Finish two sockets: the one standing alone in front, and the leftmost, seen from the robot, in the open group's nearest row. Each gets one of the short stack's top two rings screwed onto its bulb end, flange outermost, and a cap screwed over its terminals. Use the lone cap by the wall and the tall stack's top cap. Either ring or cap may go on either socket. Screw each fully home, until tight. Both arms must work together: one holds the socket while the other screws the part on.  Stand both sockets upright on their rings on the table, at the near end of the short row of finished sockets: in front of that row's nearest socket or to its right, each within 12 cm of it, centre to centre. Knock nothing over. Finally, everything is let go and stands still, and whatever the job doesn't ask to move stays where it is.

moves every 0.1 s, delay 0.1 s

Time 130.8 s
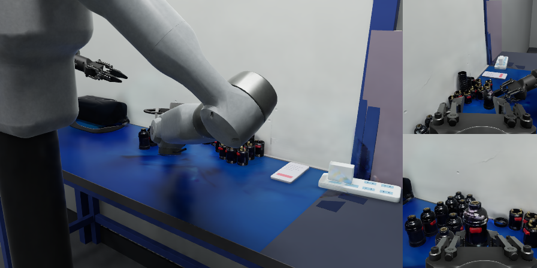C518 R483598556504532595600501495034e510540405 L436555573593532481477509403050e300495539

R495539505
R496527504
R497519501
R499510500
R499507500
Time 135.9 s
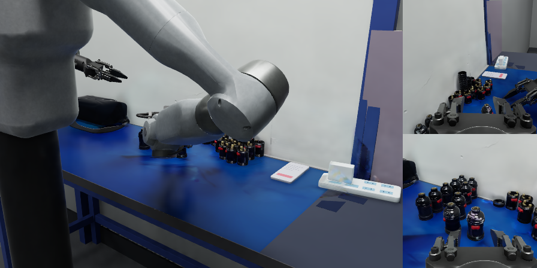C518 R480600540504540591600500496051e513533395 L436555573593532481477509403050e300495539

done
